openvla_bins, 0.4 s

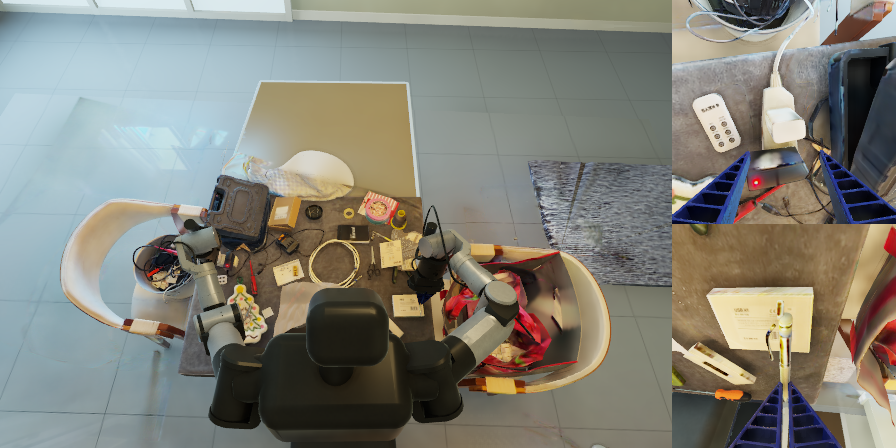R 307 281 1331, -9 74 67, 100 6 7, 7. L -457 120 1417, -13 22 97, 16 -96 23, 67. Camera 1401, -1 -47 -88

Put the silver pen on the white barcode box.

128 128 128 128 128 128 0 127 129 128 127 128 124 164
